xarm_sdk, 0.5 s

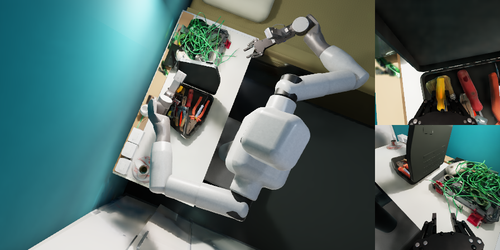R 184 -434 137, 61 61 -50, 71 -71 0, 30. L 422 -131 41, -5 -51 -86, -99 11 0, 18. Camera 233 152 1397, 5 -11 -99, -90 -43 0
right.set_servo_cartesian([183.9, -434.3, 137.4, -179.8, -60.0, 44.7])
right.set_gripper_position(361)
left.set_servo_cartesian([422.3, -130.7, 41.1, -179.7, -30.9, -96.6])
left.set_gripper_position(221)

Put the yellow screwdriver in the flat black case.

right.set_servo_cartesian([183.7, -434.1, 137.4, -179.9, -60.0, 44.9])
right.set_gripper_position(357)
left.set_servo_cartesian([422.4, -131.0, 40.4, -179.5, -30.9, -96.4])
left.set_gripper_position(402)
